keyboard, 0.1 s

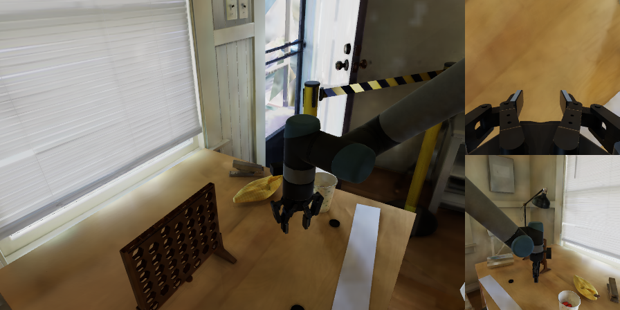R 136 540 593, 0 100 1, 97 0 23, 48. Camera 633, -3 47 88, 100 6 0

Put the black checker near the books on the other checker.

> a3 f7 s24
